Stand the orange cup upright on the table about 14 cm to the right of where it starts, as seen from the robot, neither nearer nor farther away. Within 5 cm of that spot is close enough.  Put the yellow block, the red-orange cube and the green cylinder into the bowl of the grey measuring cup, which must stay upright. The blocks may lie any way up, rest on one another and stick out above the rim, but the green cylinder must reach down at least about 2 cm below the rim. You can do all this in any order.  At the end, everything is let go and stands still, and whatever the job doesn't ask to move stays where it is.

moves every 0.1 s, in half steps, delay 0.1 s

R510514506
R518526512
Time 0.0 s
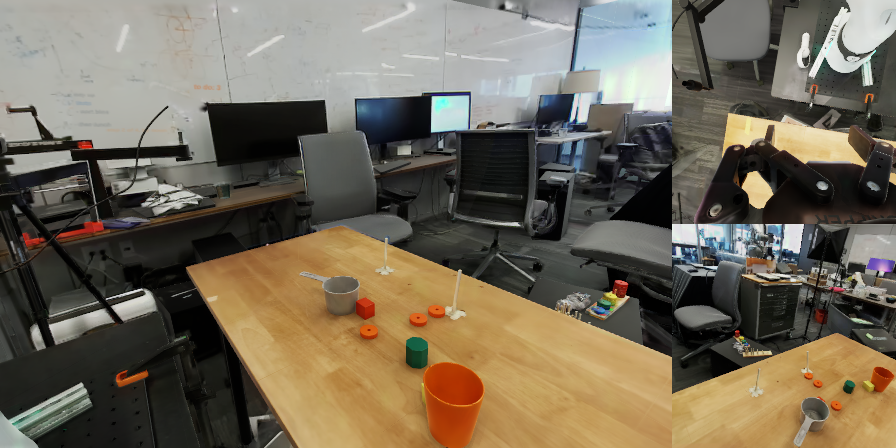C518 R481476308482594471433510573089e384413282

R534550520503504497500
R547568529505508495500
R549576531507510494500
R550580532509512494500
R550580534511514493500
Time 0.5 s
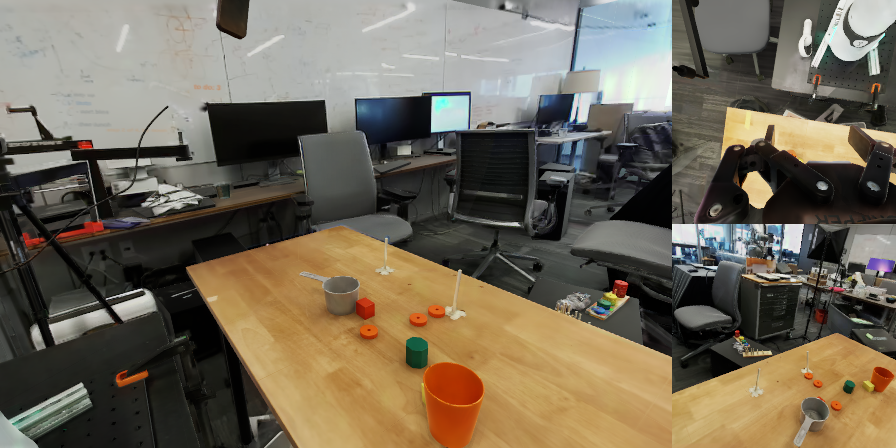C518 R487485311484595472434510574089e388412284

R550582534511514493500
R538562525509512496500
R538562525509512496500
R542564528509512494500
R547572531510514491500
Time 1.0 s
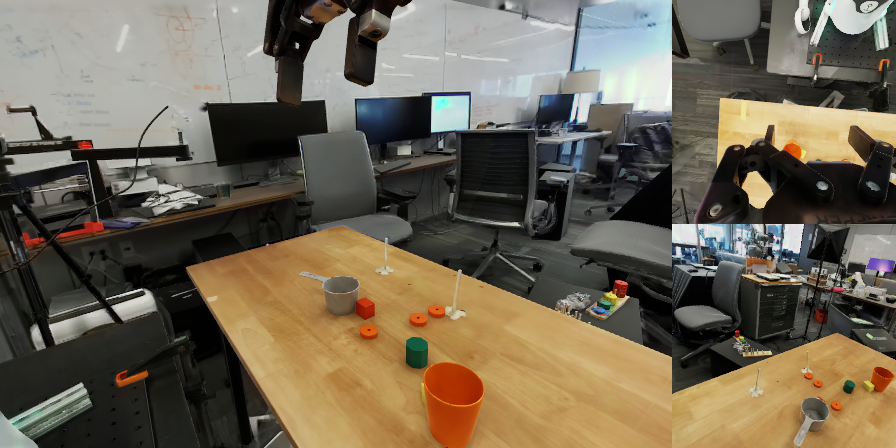C518 R496499317486597478439509578089e397410288

R537558523509512494500
R538562525509512494500
R542566526509512494500
R549574531511514493500
R537560523507512496500
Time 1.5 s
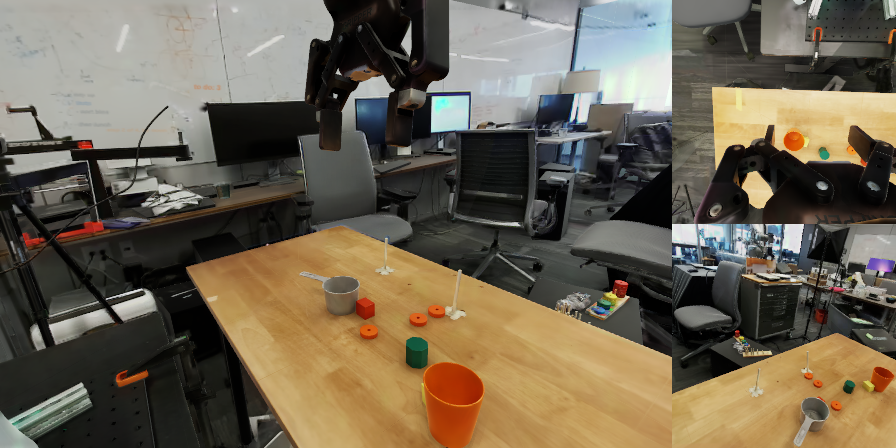C518 R504510322489598483443508582089e404409292

R539564523507512496500
R541566524509512494500
R549574529511514493500
R537560521507512494500
R537564521507512494500
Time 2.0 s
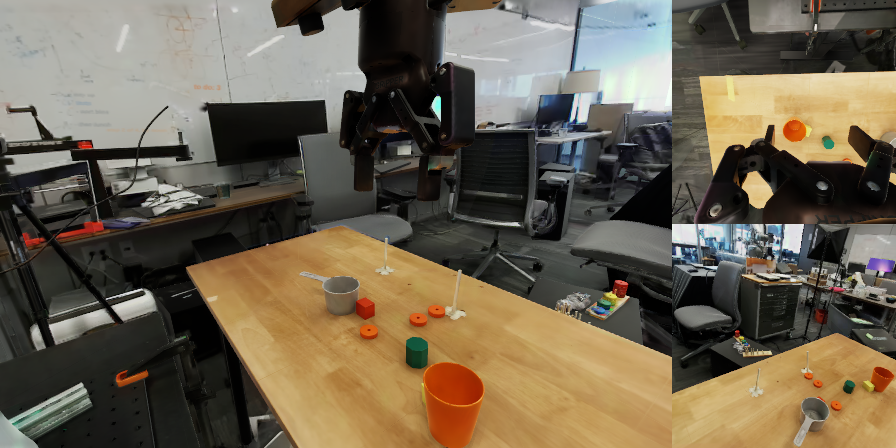C518 R511521327491599487447506585089e413409296

R541568522509514494500
R546576527511514493500
R536562520507512496500
R536566518507512494500
R540570520509512494500
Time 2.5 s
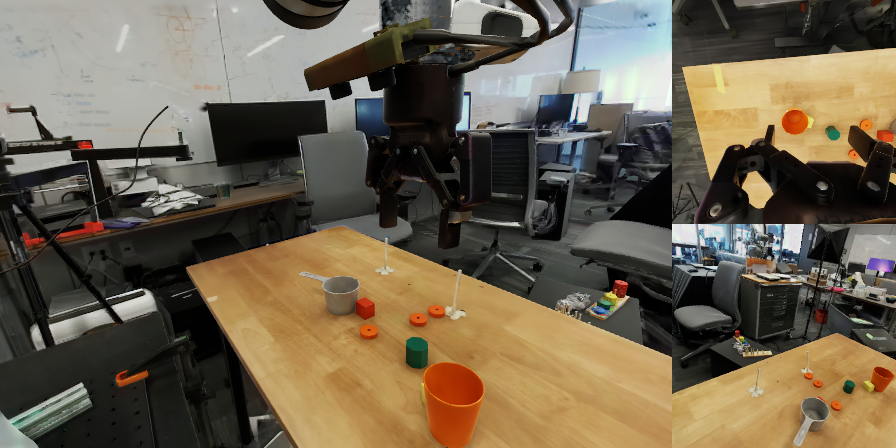C518 R518534331494600492452504588089e424410301

R545576523509514494500
R536562518507512494500
R535566516507512494500
R540570519507512494500
R542578520509512494500
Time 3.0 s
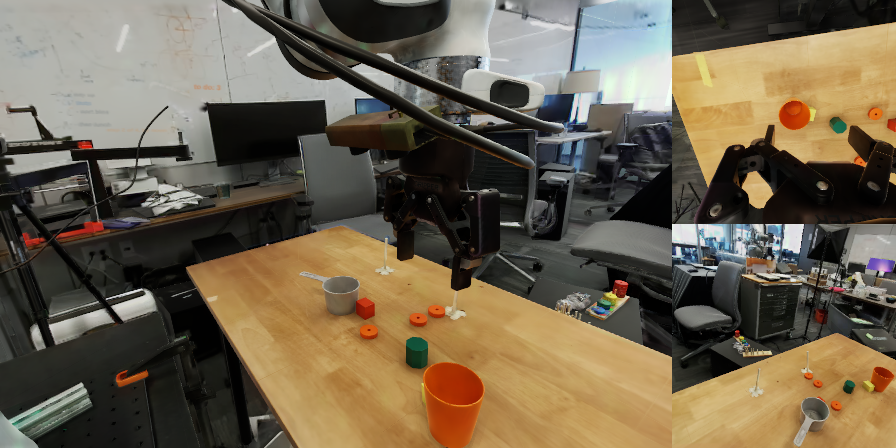C518 R524547335498600497457502590089e433413306

R540582519505510497500
R535580516503508497500
R533570514
R526550514
R522540513
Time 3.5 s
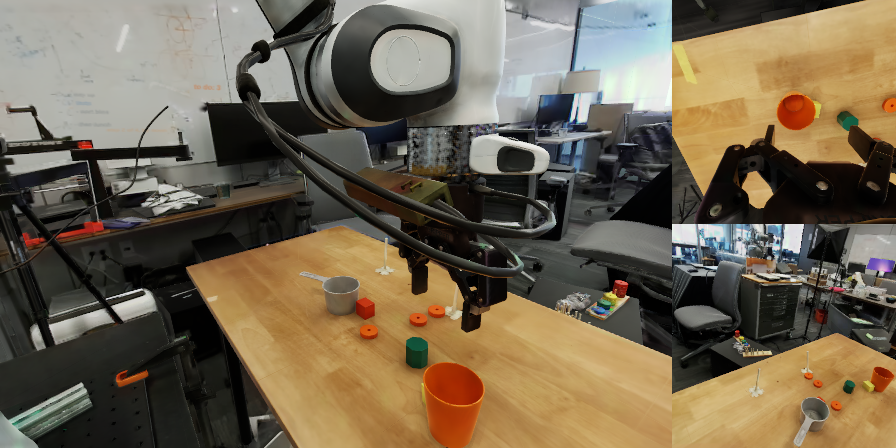C518 R528561337499600499461501592089e443418311

R517532510
R515528509
R512526507
R512524505
R510516506
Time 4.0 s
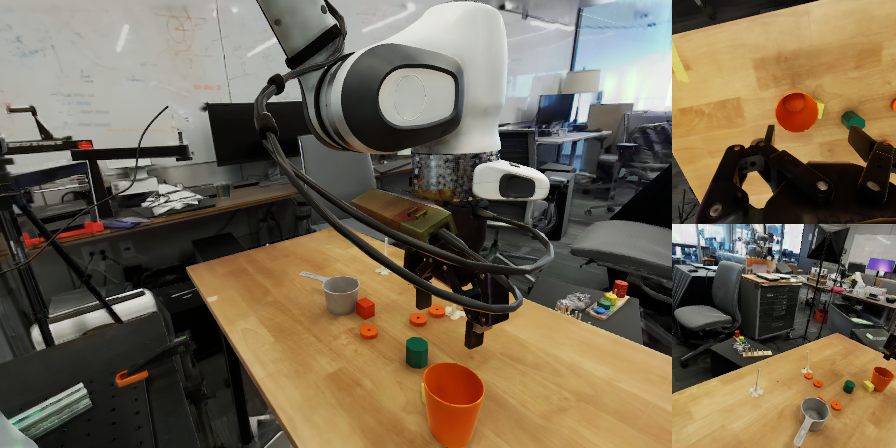C518 R530566338499600498462501592089e447421314

R509516504
R509516504
R509518504
R509516504
R509510504
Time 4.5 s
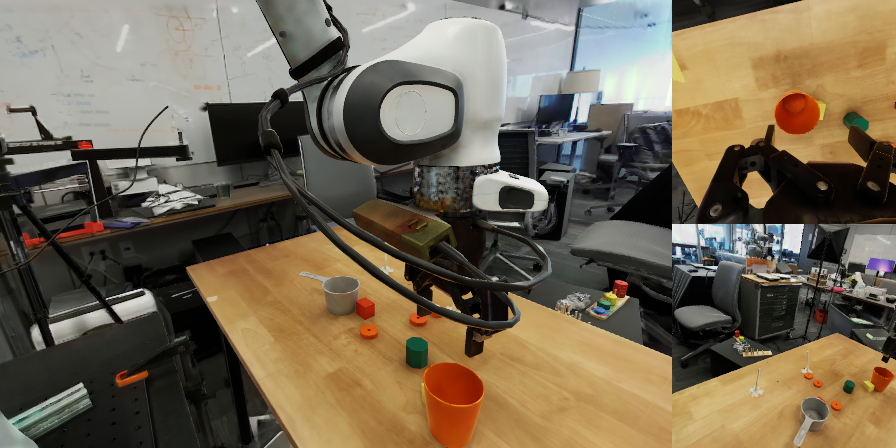C518 R530569338499600498462501593089e449422315

R507506504
R507502502
R507500502
R507500502
R507502502
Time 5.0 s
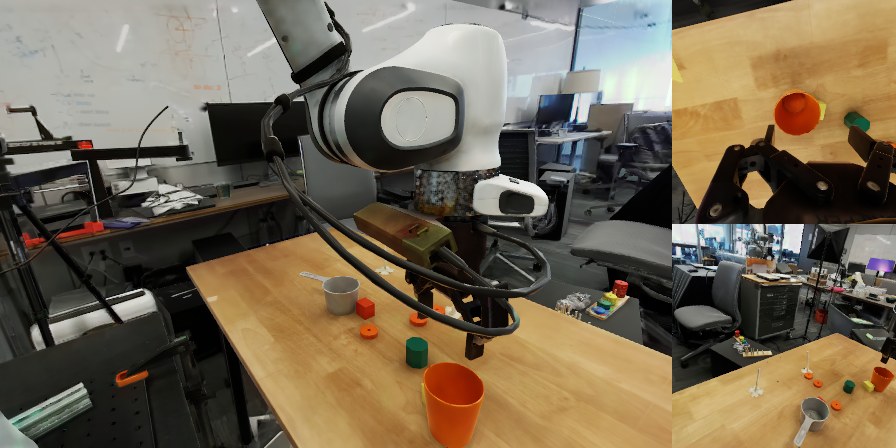C518 R530569338499600499462501593089e450423315

R504502501
hold
hold
hold
hold
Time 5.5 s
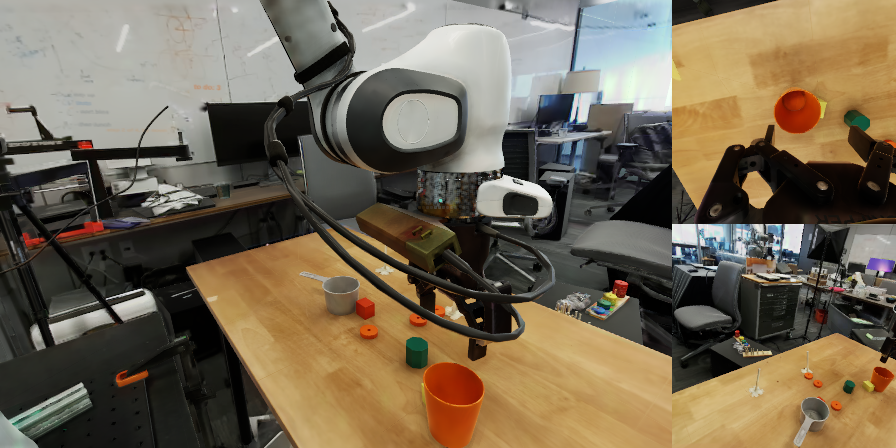C518 R531570339500600500462500592089e451424315

hold
R501510496
R500520494
R503540489
R504554484
R505558486
R505556488
R507544494
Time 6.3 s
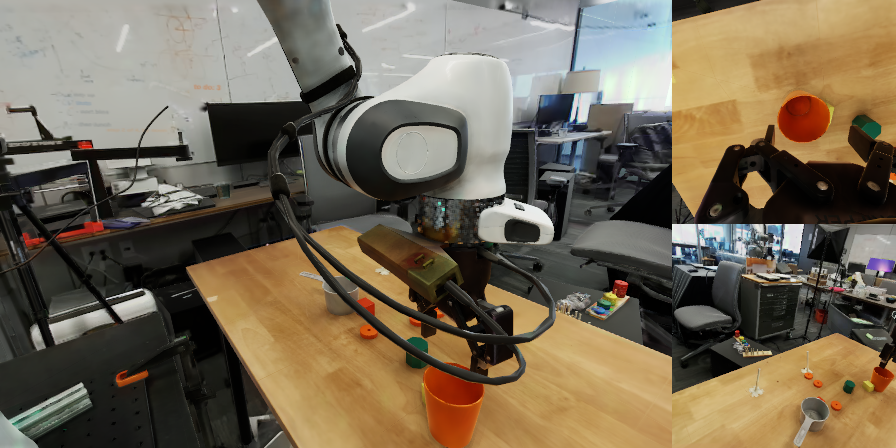C518 R531577336500600500462500593089e455426316

R506532498
R504518501
R504506501
hold
hold
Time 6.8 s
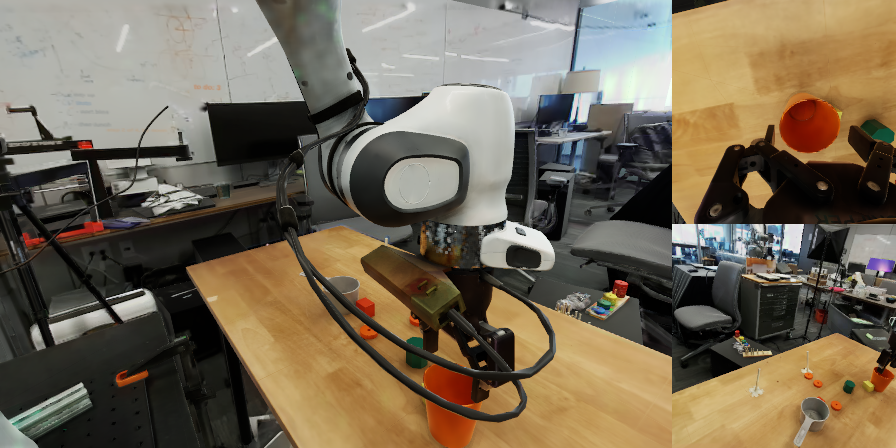C518 R532582336500600500462500593089e459430317

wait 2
R502510501
R505522503
R504530501
R504536501
R502534499
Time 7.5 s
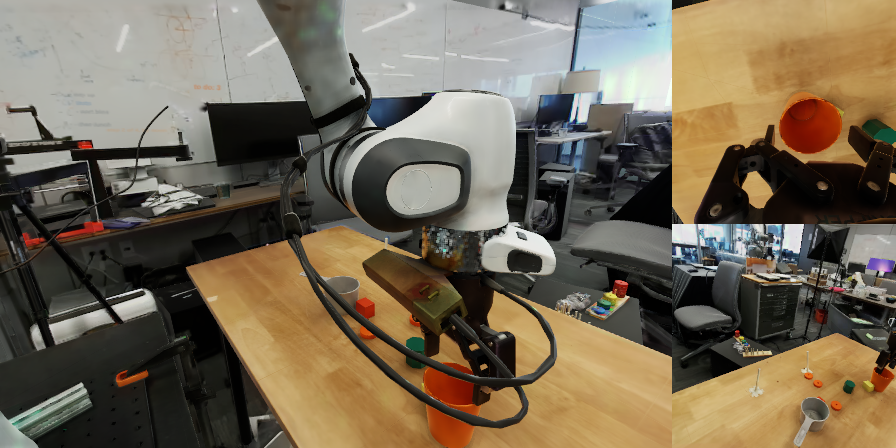C518 R532584336500600500462500593089e460431317

R502528499
R502520499
R502516499
R500516500
R498516501
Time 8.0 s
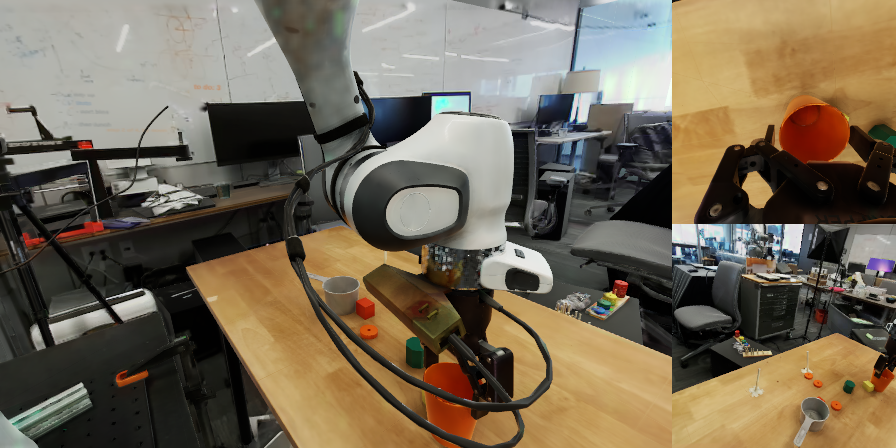C518 R532589336500600500462500593089e463434318

R498512501
R500508500
hold
hold
R502500499500500500460
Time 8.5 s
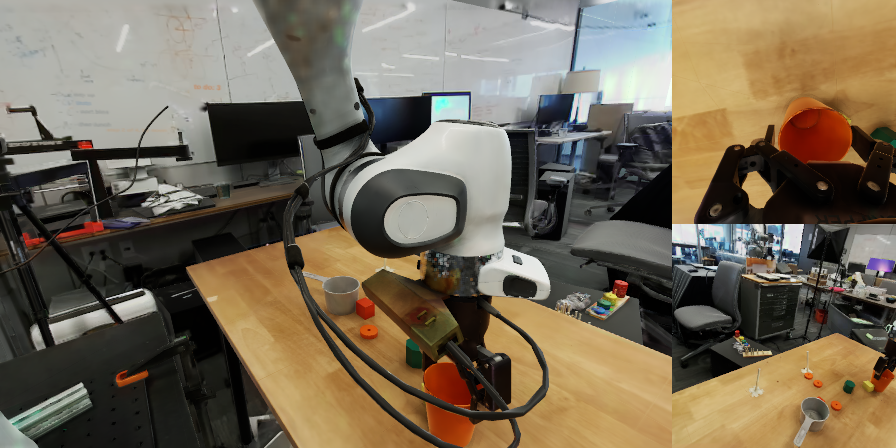C518 R532590336500600500462500593089e463435319

R502500499500500500460
R500500500500500500460
R500500500500500500460
R500500500500500500460
R500500500500500500460
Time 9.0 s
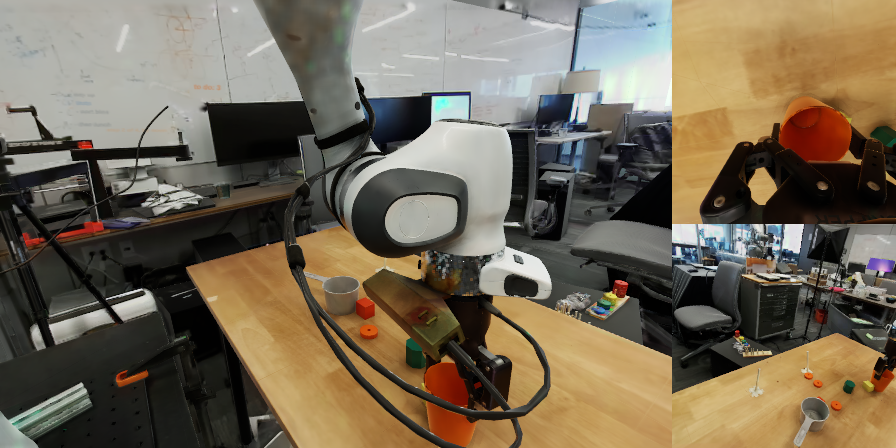C518 R532590336500600500462500593077e463435318

R491486498
R484472496
R496442478
R508414459
R522418434
R528432416
R532452409
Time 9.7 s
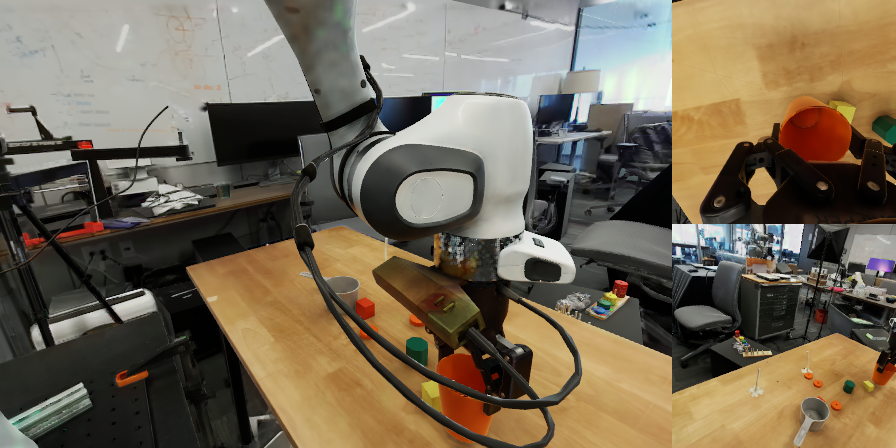C518 R536583331501600501462500593077e461432315

R520472433
R525484438
R531490438
R538494432
R542512431
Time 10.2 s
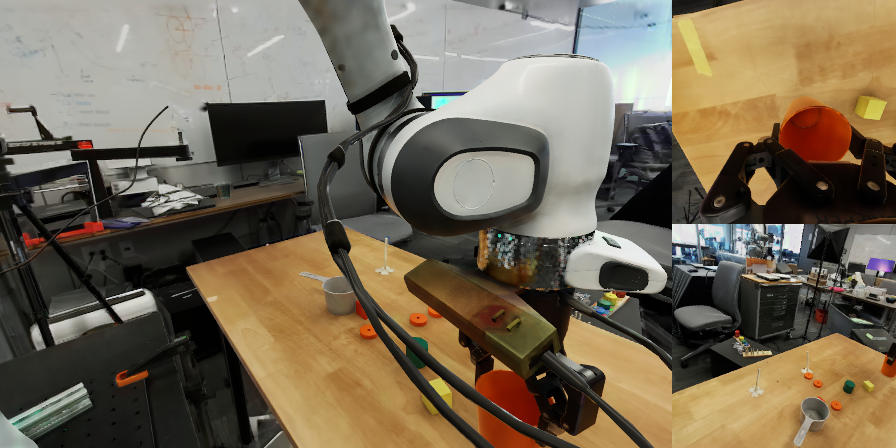C518 R543579318501600501462500593077e462431309

R537526437
R532532448
R521528468
R514528484
R509526494
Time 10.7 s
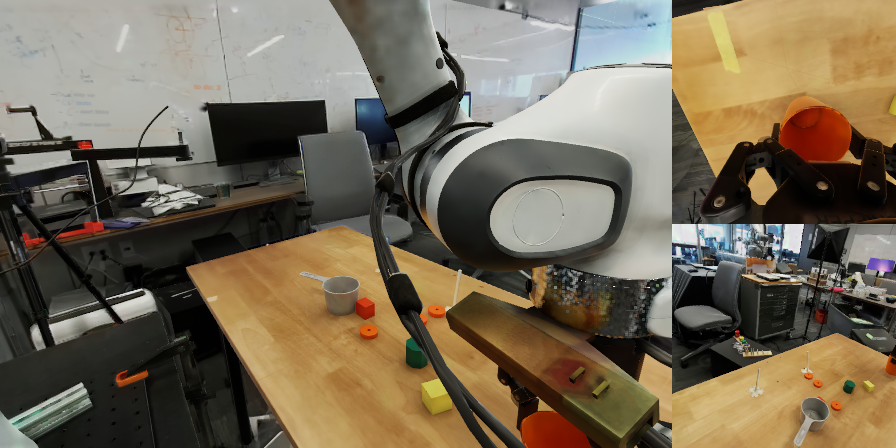C518 R549584307501600500462500593077e467435305

R505524497
R505522497
R507518496
R507518496
R506516498
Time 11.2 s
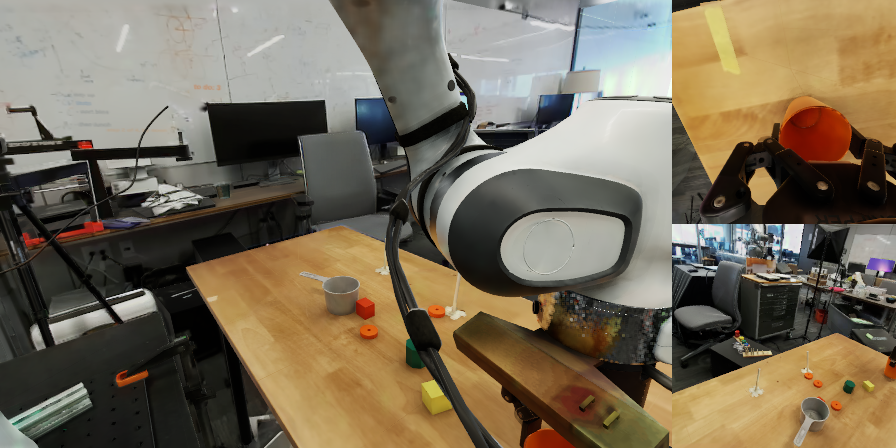C518 R550588306500600500462500593077e470438306

R504518501
R504512501
R504506501
R504500501
hold
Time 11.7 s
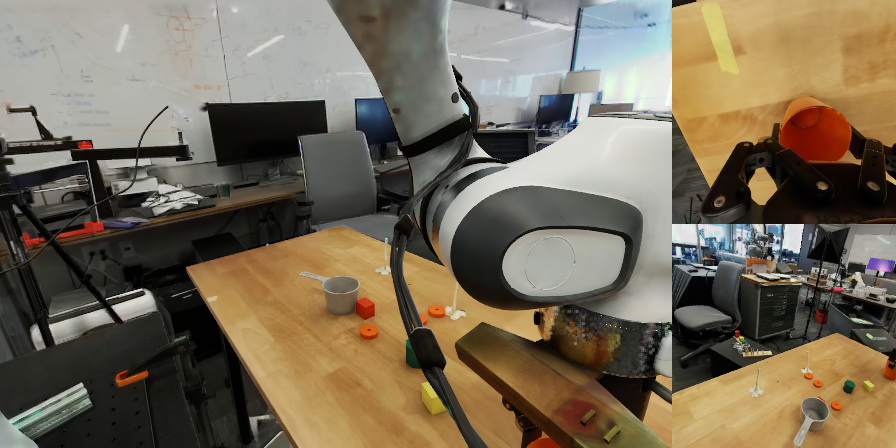C518 R550590306499600500462500593077e471440306

hold
hold
R502500499500500500514
R502498499500500500512
R500498500500500500512
R500498500500500500506
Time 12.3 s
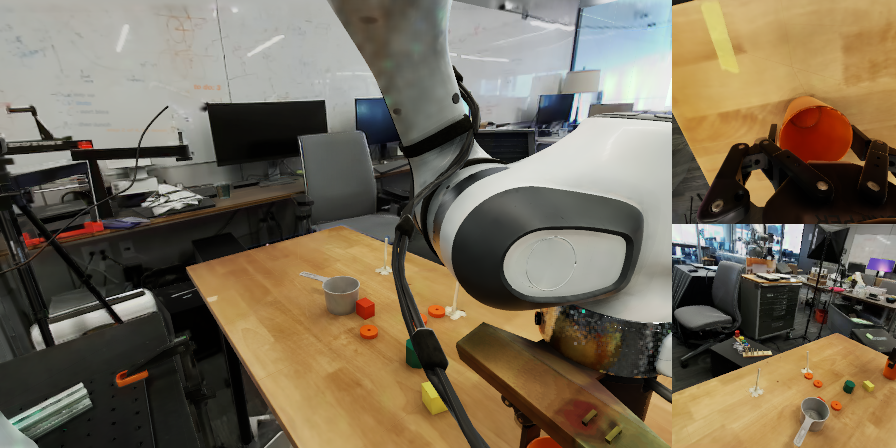C518 R550590306500600500462500593086e471440306

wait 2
R492486500
R485472500
R484448500
R483424498
R478404502
R470394506499498504500
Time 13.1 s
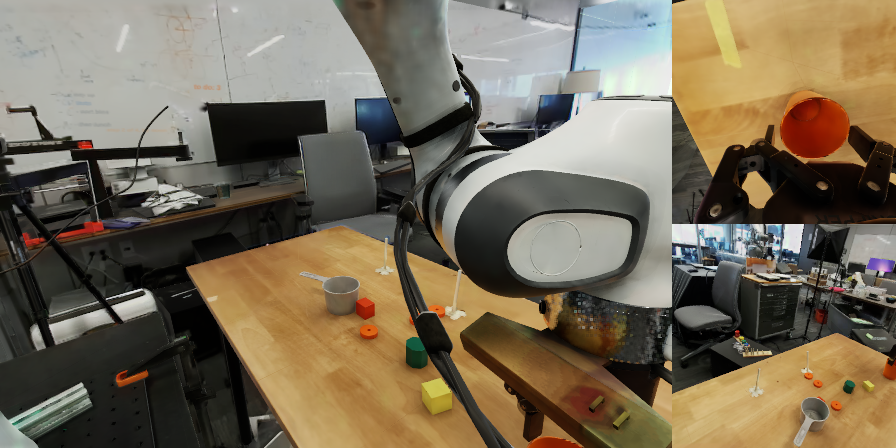C518 R552586307501600500462500593089e469438305

R456406528499490504500
R443424552497480505500
R433444569495476505500
R430464580495474503500
R429476583495472503500
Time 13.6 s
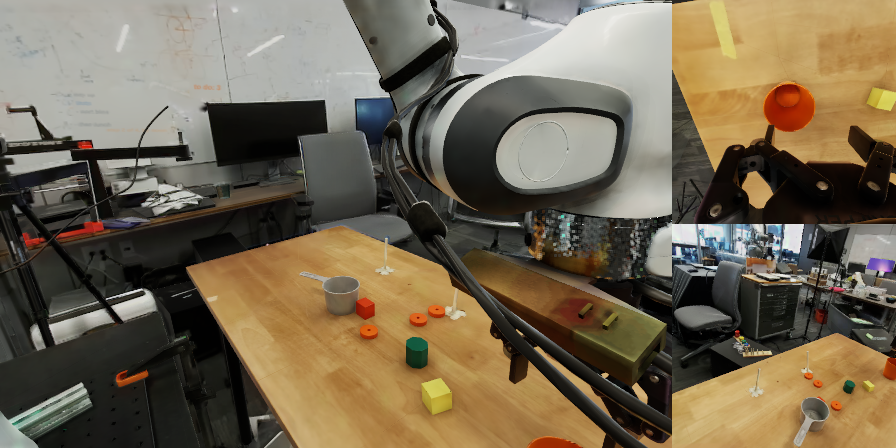C518 R548573317501600502453499588089e461430307

R432480580495472503500
R436484579496472501500
R440486578496472501500
R442488577496472499500
R445500574496472499478
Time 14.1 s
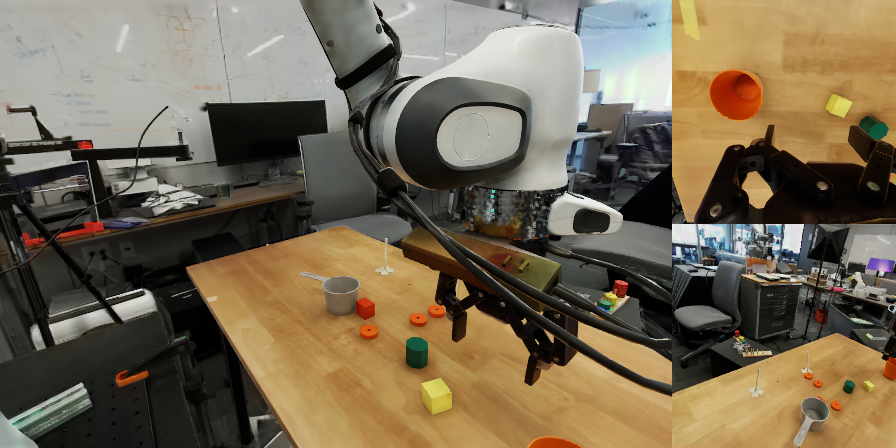C518 R540573334499600502439498579089e458427311

R446512572496472499478
R452520562496474499480
R462536545495474497490
R471546530495478497500
R478552518496480499500
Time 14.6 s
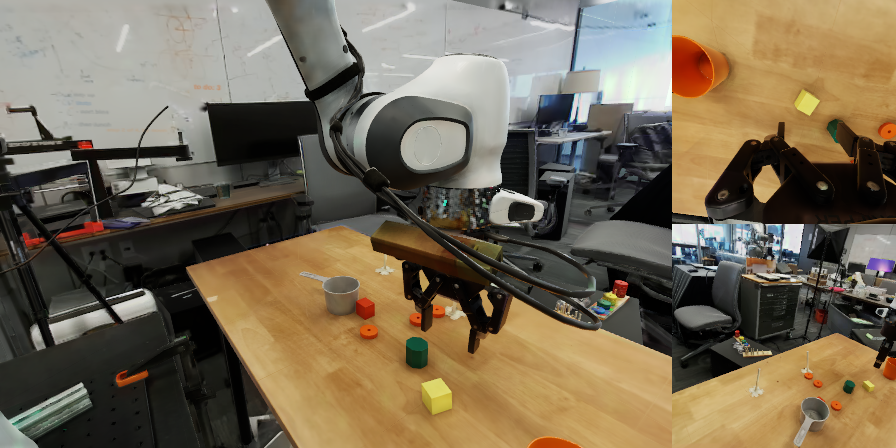C518 R533576347499600502428498569066e457428315

R484542508496486499500
R491536504496488499500
R497528503498492499500
R499526502497492497500
R499524502498494499500
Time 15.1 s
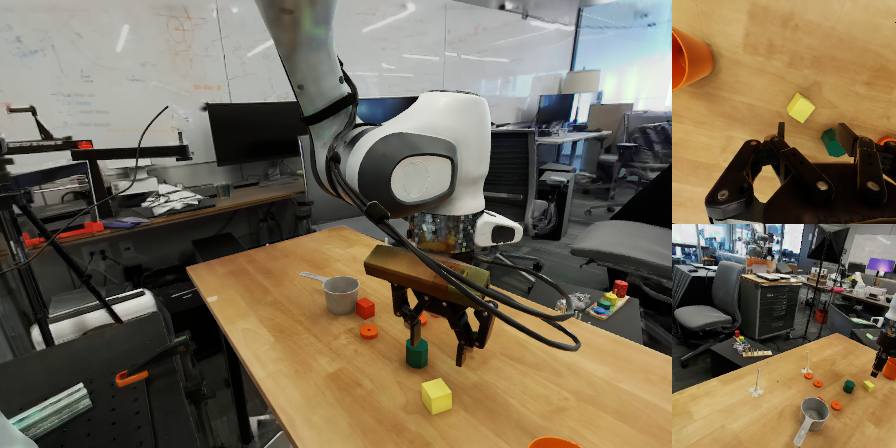C518 R531583349499600501423498564066e461432317

R499522502496494499500
R501520502496496499500
R502520501
R502520501
R501514502
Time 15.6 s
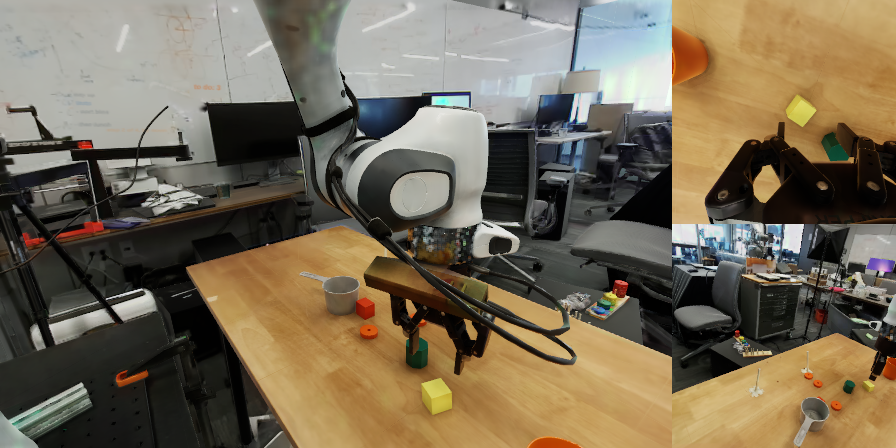C518 R530587349499600501423498563066e463434318

R500508500
hold
hold
hold
R501504498497482497500
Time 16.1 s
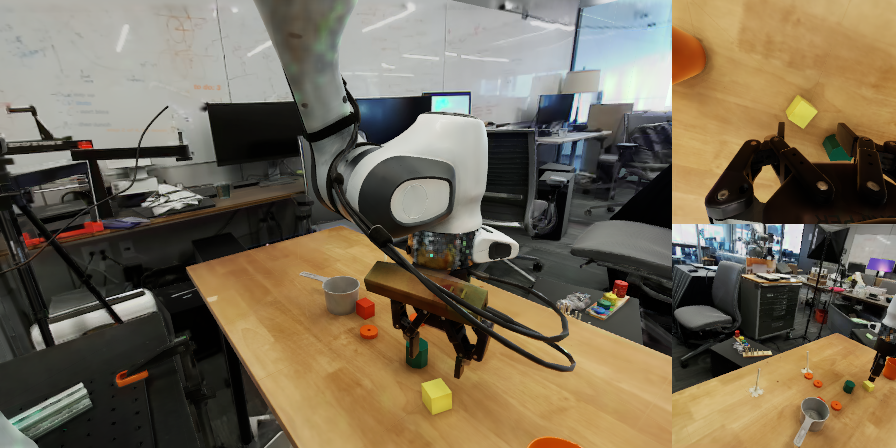C518 R530588349499600501422498563066e463435319

R503506495498470499500
R502508493498458499500
R504508493498452501500
R506510492500450500500
R506510490500450500500
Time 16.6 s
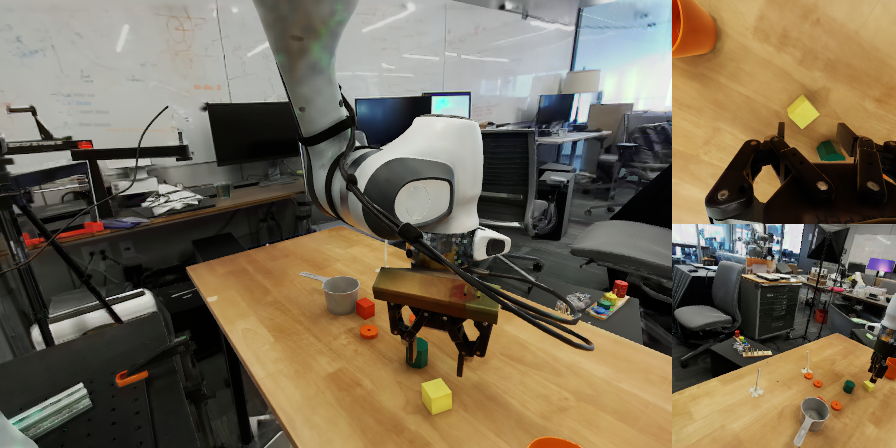C518 R531589349500600499411500545066e464435318

R506510490502448499500
R506510492502448499500
R504510493502448501500
R505510495501448502500
R505510495501448502500
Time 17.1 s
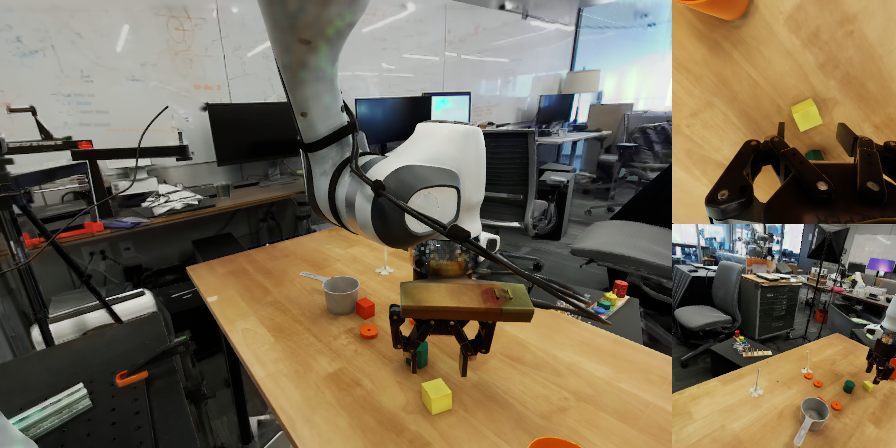C518 R531591348500600500400500510066e467437315

R503510495500448500500
R501510496501448502500
R501512496501448502500
R501518496501462502500
R501524496501478502500
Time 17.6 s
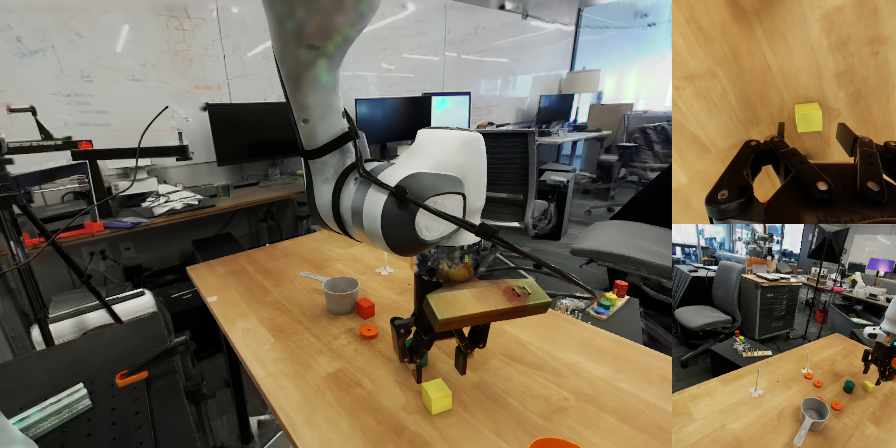C518 R531593348500600499403500478066e469439312

R501526496501490502500
R501526498
R503518497
R503516497
R501516496
